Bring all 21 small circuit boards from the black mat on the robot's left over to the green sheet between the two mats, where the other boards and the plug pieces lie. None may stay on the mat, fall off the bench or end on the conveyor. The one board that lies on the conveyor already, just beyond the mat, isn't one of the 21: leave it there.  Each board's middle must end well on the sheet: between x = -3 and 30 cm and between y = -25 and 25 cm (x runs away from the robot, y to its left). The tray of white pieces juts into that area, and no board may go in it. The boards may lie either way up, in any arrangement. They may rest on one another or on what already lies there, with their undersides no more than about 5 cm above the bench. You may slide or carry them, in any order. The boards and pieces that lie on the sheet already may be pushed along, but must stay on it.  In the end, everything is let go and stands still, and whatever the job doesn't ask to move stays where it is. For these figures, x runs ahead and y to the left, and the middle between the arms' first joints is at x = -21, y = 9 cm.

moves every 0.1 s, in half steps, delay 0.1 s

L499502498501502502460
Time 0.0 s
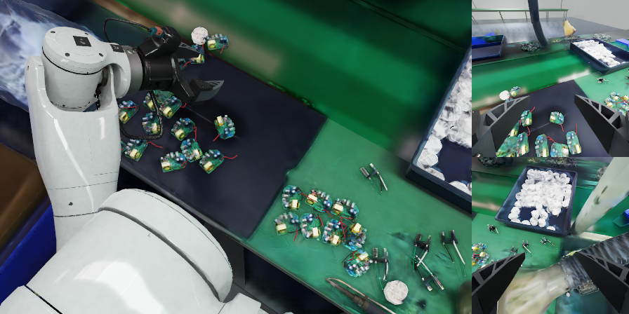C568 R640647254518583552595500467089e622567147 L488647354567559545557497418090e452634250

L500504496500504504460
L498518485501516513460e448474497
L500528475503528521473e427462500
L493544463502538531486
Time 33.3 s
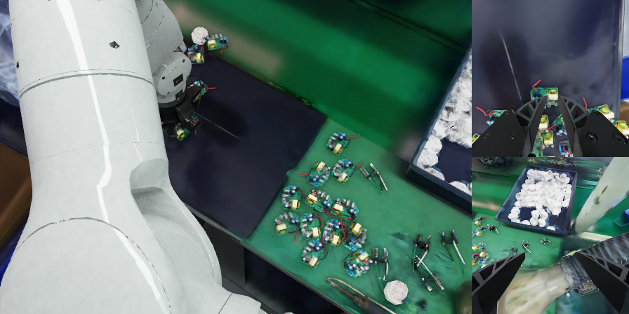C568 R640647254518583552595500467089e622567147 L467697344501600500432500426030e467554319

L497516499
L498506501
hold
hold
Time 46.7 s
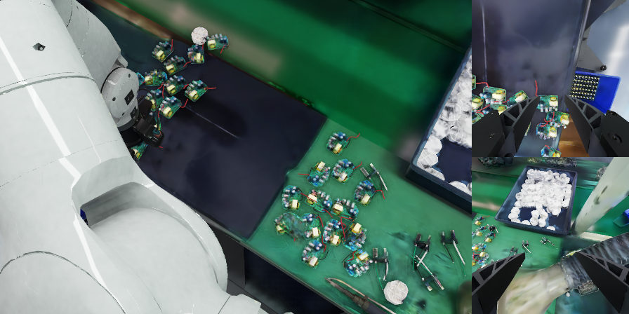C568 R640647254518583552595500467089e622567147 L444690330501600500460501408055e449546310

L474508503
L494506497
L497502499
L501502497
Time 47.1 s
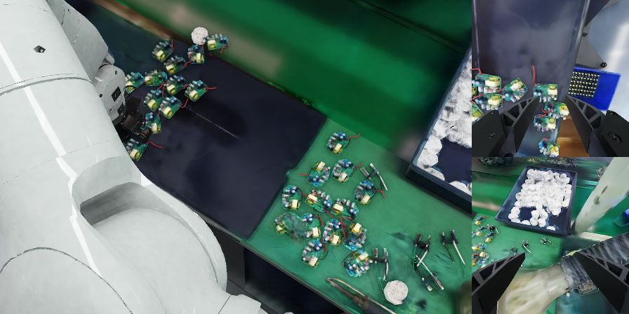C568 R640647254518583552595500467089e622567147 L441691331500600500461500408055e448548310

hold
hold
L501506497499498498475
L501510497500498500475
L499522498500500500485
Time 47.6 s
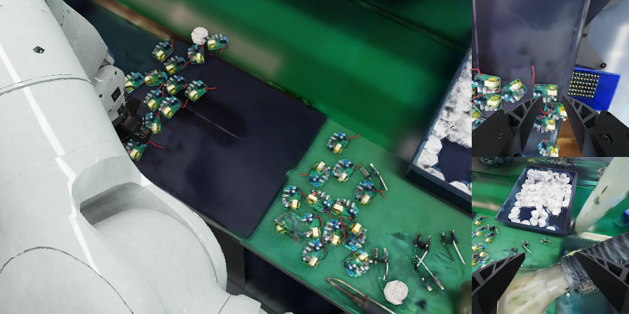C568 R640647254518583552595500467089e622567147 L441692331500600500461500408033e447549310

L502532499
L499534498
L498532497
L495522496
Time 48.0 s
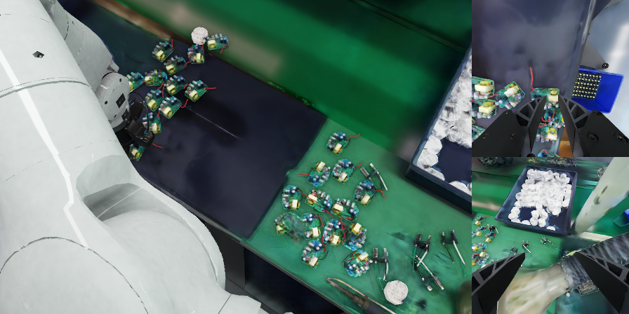C568 R640647254518583552595500467089e622567147 L441698331500600500461501408031e446553311

L497514495
L496506498
hold
hold
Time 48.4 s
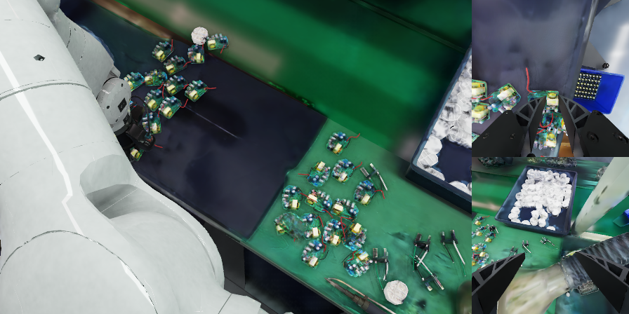C568 R640647254518583552595500467089e622567147 L441699331500600500461500408031e445556311

hold
L499500498500500500469
L500500500500500500469
L500486500500500500483
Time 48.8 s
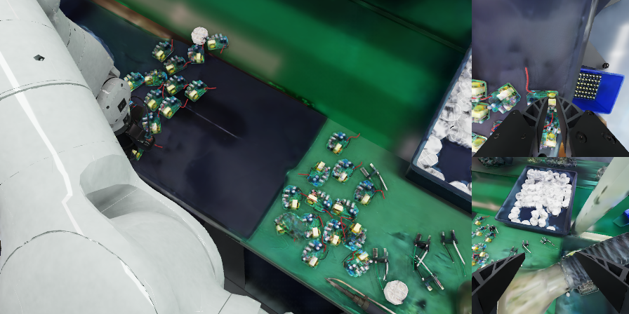C568 R640647254518583552595500467089e622567147 L441699331500600500461500408018e446554311

L500472500500500500483
L520450498500500500483
L537436497
L582442486502506499490
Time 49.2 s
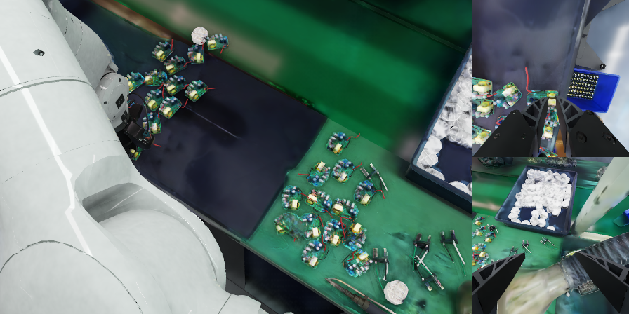C568 R640647254518583552595500467089e622567147 L445690328499600499461499408018e450547311

L614452475503508501490
L645474460501510497490
L655488456501510497490
L655498449499510498490
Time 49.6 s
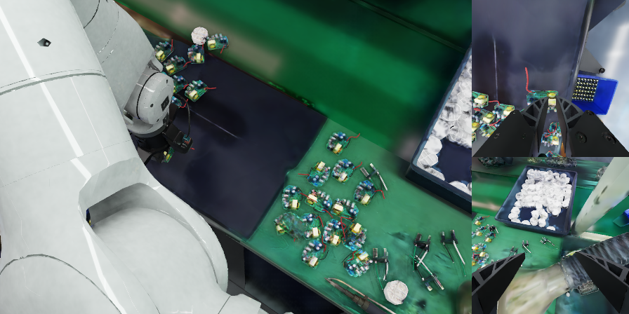C568 R640647254518583552595500467089e622567147 L469685322499600501457500410018e457542312

L654500447499510498490
L653500446499510498490
L654502443497510499490
L651502442497512499490
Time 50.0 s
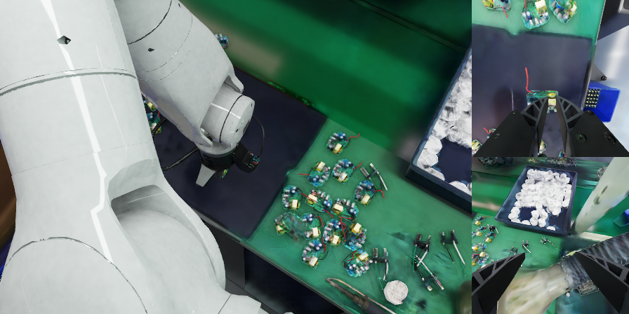C568 R640647254518583552595500467089e622567147 L500685313499600501453501412018e469546316

L652504444497512499490
L649510446497512499490
L645516448499512498490
L609526457499508498490
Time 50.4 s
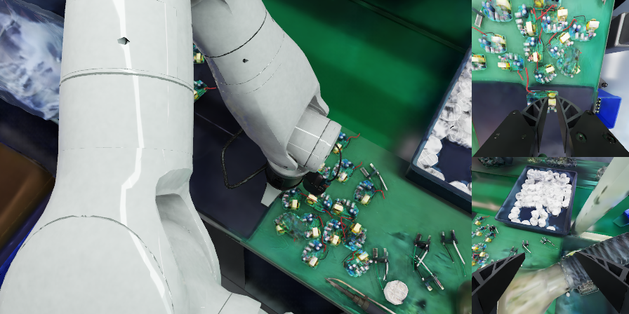C568 R640647254518583552595500467089e622567147 L529686304500600501447501415018e487554320

L580534466497506499490
L538538481
L515536489
L502528495
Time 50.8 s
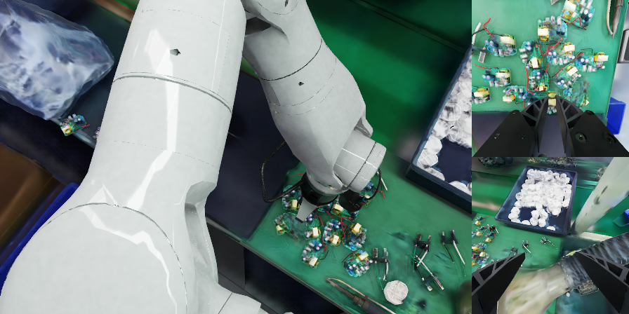C568 R640647254518583552595500467089e622567147 L540693300500600500445500416018e498561319

L500520496
L499510498
L499504498
hold
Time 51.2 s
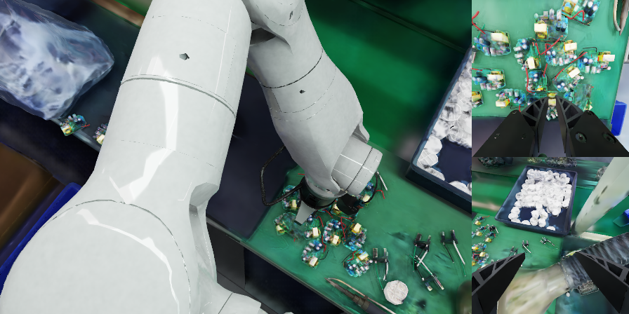C568 R640647254518583552595500467089e622567147 L539695299500600500445500416018e499563319

hold
L502500499500502500514
L502500499500502500513
L500494500500500500511
L500488500
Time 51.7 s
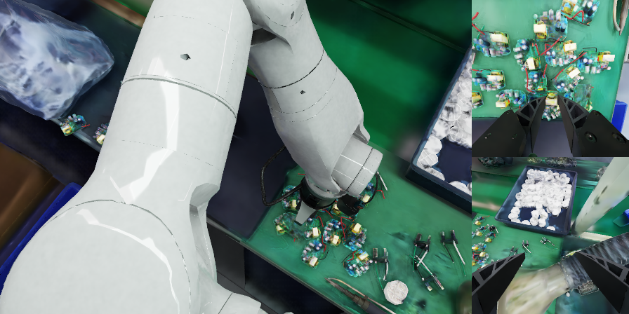C568 R640647254518583552595500467089e622567147 L540695299500600500445500417030e499562319

L488476511
L479470523
L452472557502502499500
L429478582
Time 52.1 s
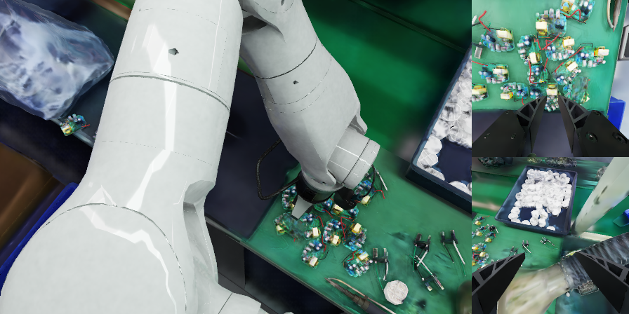C568 R640647254518583552595500467089e622567147 L535691304501600499443500418030e494558320

L409486604503500501500
L406492610
L403496612503500501500
L400498612503502501500
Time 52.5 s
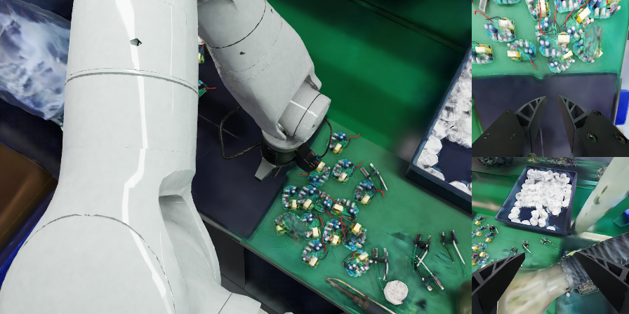C568 R640647254518583552595500467089e622567147 L517689324501600499442500419030e482552320

L402498611
L400498612501500502500
L400498612
L399498610503502501500
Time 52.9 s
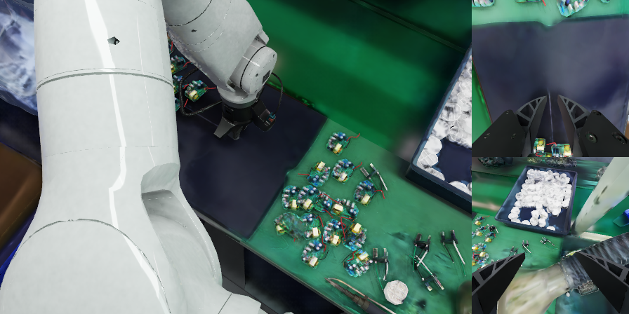C568 R640647254518583552595500467089e622567147 L495689349501600499439500420030e473553319

L399504605
L398508604501500502500
L413510586
L426510569502500503500
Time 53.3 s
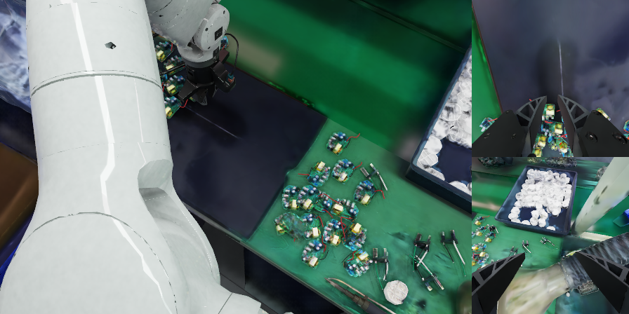C568 R640647254518583552595500467089e622567147 L479689366501600500439501421030e469558320

L461510536
L481508515
L496504500
hold
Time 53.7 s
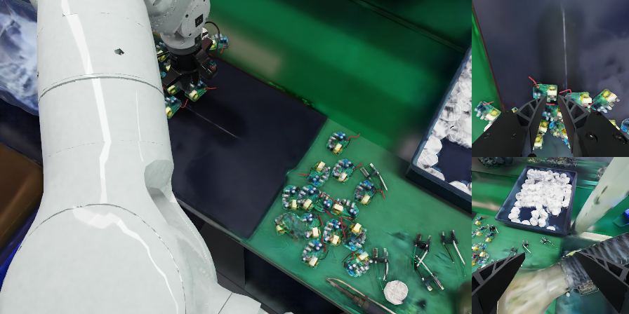C568 R640647254518583552595500467089e622567147 L474691371500600501438500421030e469563320

hold
hold
L500516500500504500500
L502532499500506500500
L500540496
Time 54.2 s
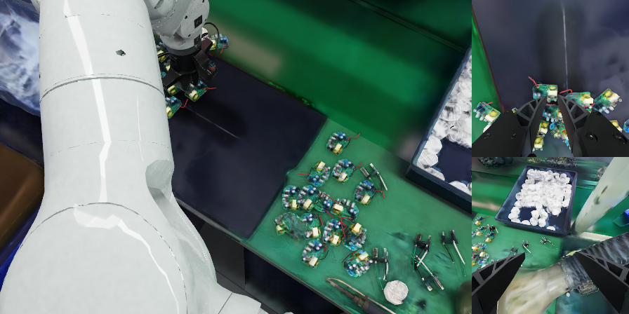C568 R640647254518583552595500467089e622567147 L474693371500600501437501422030e469565321

L500540496
L501528497
L502518499
L503508501
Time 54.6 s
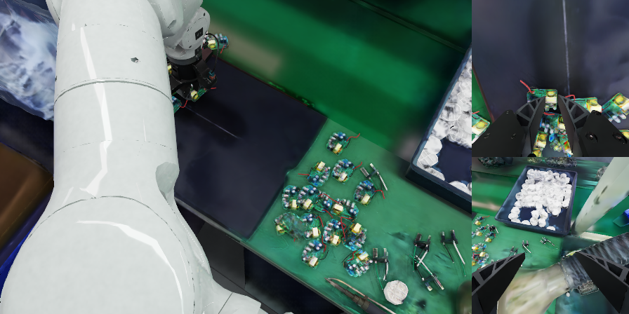C568 R640647254518583552595500467089e622567147 L473699371500600501436500423030e471570321

hold
hold
L504500502
L503500501
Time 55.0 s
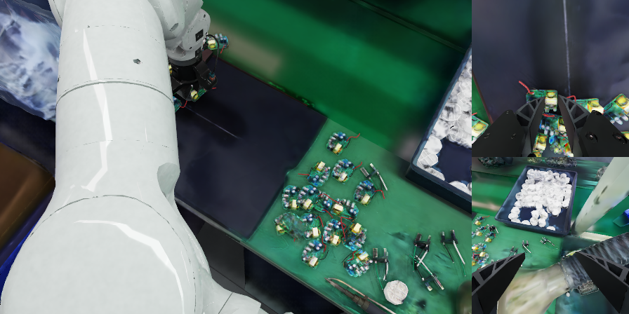C568 R640647254518583552595500467089e622567147 L473699371500600501436500423030e471571321

hold
hold
L500498500500502500470
L500498500500502500470
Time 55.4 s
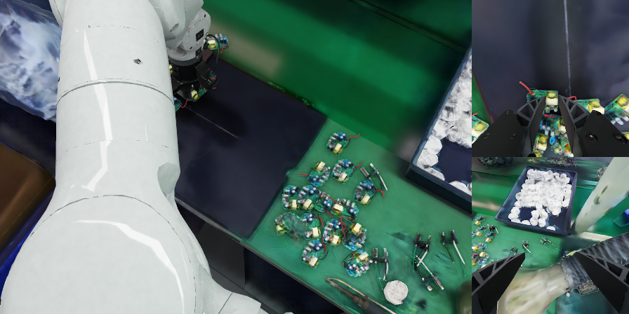C568 R640647254518583552595500467089e622567147 L474699371500600501436500423019e471570321

L500484500500500500482
L500472500500500500482
L510450494500500500482
L521436484
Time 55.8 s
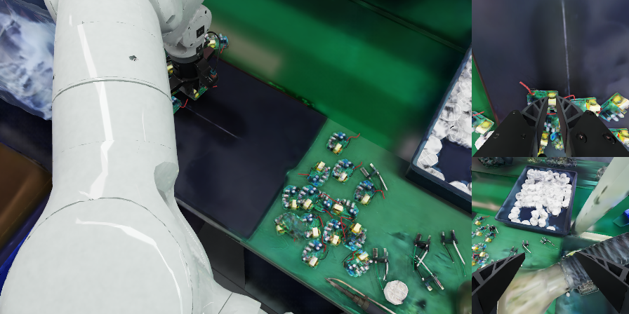C568 R640647254518583552595500467089e622567147 L474695370499600500436500423019e471565321

L558440460502496499490
L586452440
L612472421498498497490
L617486418499498498490
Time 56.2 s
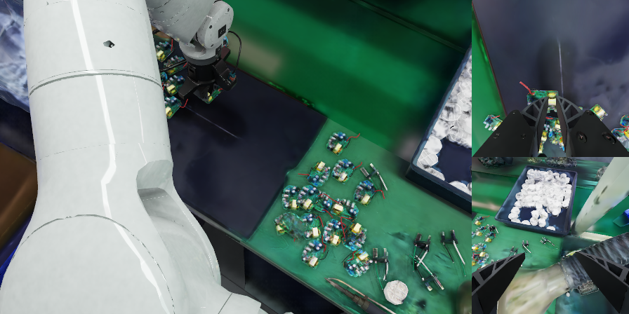C568 R640647254518583552595500467089e622567147 L489686359499600500439500421019e472553319

L622496411499498498490
L621498409499498498490
L619498410499498498490
L616498409499498498490
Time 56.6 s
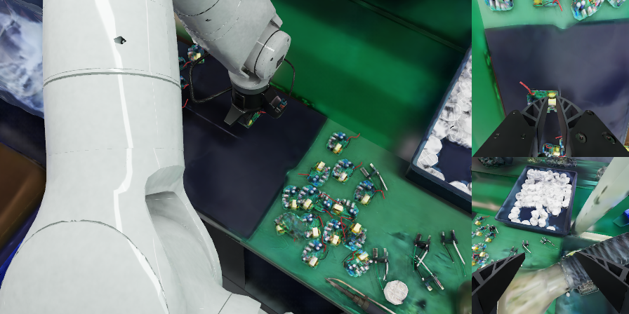C568 R640647254518583552595500467089e622567147 L513685341500600501442501419019e481550319

L615500407
L616502405497498499490
L613508407
L610516410498498501490
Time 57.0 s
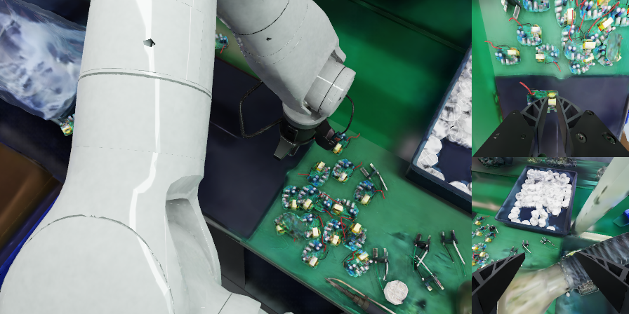C568 R640647254518583552595500467089e622567147 L538686322500600501445500417019e494553318

L584526429
L560534448
L526538474
L511536487
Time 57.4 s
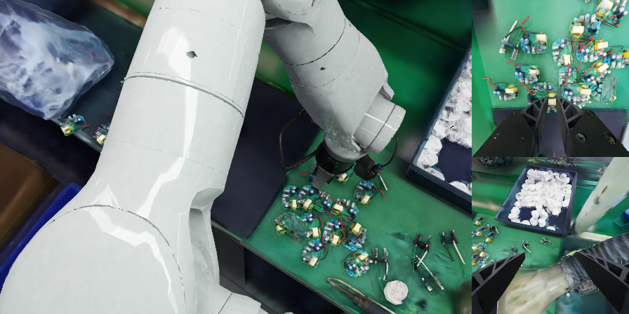C568 R640647254518583552595500467089e622567147 L549691313500600500445500417019e503559318

L501528497
L499520498e498520504
L500512500
L500504500
